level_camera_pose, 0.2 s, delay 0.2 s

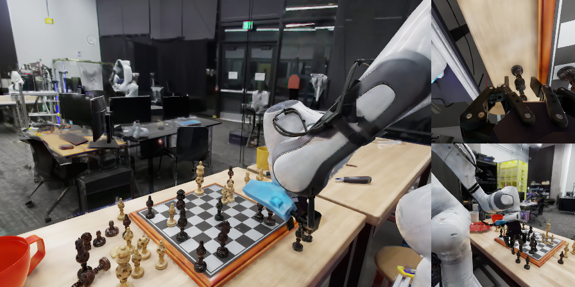R 229 363 530, 28 95 13, -48 2 88, 43. Camera 420, 1 25 97, 100 -4 0
R557591383528595513452502588043

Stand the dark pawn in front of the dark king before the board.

R551572384512598514424500565042
